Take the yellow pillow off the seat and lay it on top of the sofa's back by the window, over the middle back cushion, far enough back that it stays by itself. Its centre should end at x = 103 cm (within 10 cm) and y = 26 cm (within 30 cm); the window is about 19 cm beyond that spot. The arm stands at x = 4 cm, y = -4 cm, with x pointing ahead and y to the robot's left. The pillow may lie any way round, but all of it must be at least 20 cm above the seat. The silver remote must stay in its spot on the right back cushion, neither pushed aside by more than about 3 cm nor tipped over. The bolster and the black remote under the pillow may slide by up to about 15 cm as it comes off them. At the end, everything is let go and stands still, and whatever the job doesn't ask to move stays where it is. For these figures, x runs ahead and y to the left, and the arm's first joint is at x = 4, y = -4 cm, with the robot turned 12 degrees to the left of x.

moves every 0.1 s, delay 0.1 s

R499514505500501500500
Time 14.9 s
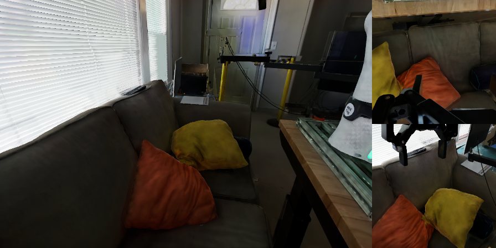C524 R562474409513597480469484406088e656403363

R499528510501503501500
R497541516501504501500
R498535515502504501500
R498537517502504501500
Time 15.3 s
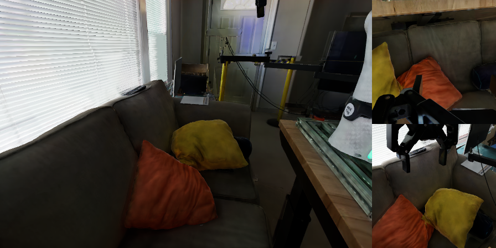C524 R562480411512597478467483407088e655403364

R498538519503504502500
R498543521503504502500
R499534518503503501500
R499536518503503501500
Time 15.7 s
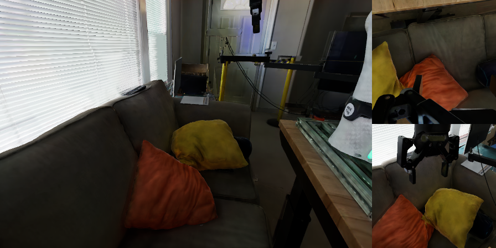C524 R561491414510597478462483409088e653402365

R498537520504502501500
R498543522504503502500
R499534518503502501500
R500536518503502501500
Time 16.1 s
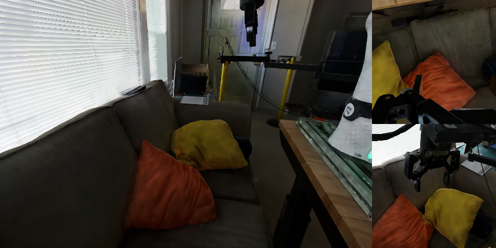C524 R561502418509597479459484410088e649401367

R499538520503502502500
R498543522503503502500
R499534518502502501500
R499536518502502501500
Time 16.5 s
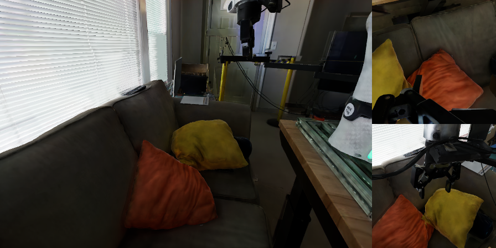C524 R561513422507598480455485412088e644400369

R498538519502502502500
R497543520502503503500
R498534515501502502500
R498536515501502502500
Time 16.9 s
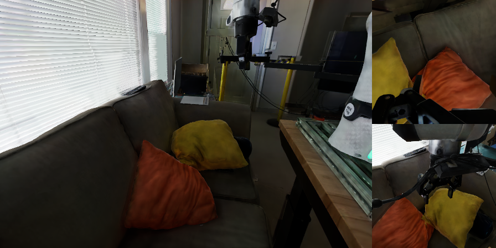C524 R561524427507598481453487413088e637400373

R497538516501503503500
R498544518502504503500
R499535514501503502500
R500537514501502502500
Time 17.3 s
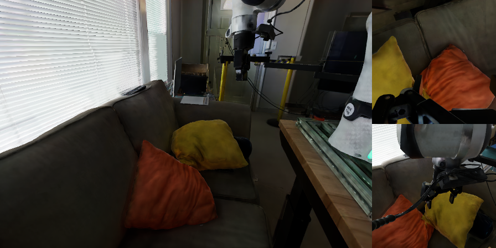C524 R561535430505598482450487414088e628400376

R500539515502502503500
R501544517502503503500
R501536514502502502500
R503538515502502501500
